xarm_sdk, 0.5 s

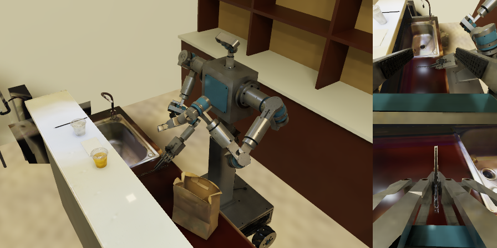R 459 -52 31, 74 -8 -67, -9 -100 1, 5. L 430 28 356, -5 -74 -67, -100 8 0, 92. Base. Camera 1169 1315 1393, -46 -68 -56, -83 56 0
right.set_servo_cartesian([458.5, -51.8, 30.8, 178.8, -47.9, -4.5])
right.set_gripper_position(43)
left.set_servo_cartesian([429.7, 27.8, 356.2, -179.7, -48.1, -94.6])
left.set_gripper_position(841)
base.move(0.0, 0.0, 0.0)

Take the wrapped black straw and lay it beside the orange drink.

right.set_servo_cartesian([458.6, -50.6, 58.2, 179.0, -47.7, -0.7])
right.set_gripper_position(22)
left.set_servo_cartesian([429.8, 27.9, 356.1, -179.6, -48.1, -94.6])
